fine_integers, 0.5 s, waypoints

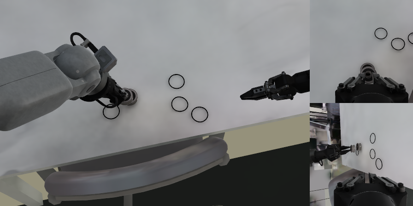R 458 -272 105, 10 90 -42, -5 -41 -91, 12. L 546 12 63, 18 -33 -93, -87 -50 1, 19. Camera 119 26 1093, 35 -8 -93, -22 -98 0
45837,-27180,10465,-19965,1148,-679,1235,54604,1173,6315,25151,-14549,4804,1907

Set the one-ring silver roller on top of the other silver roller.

45867,-27184,10500,-20031,1111,-679,1375,55553,-151,5658,25202,-14461,4791,692
